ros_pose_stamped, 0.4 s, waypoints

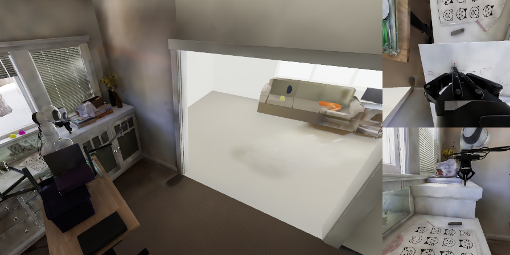R 432 -173 229, 0 -1 -100, 97 24 0, 1. Camera -2008 -5 1477, 63 -58 -52, -68 -73 0
pose: {position: {x: 0.4315, y: -0.1734, z: 0.2290}, orientation: {x: 0.617, y: 0.787, z: -0.005, w: 0.003}}
gripper: {position: 0.0006}

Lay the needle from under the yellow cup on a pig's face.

pose: {position: {x: 0.4282, y: -0.1709, z: 0.2792}, orientation: {x: 0.620, y: 0.784, z: -0.001, w: -0.002}}
gripper: {position: 0.0003}
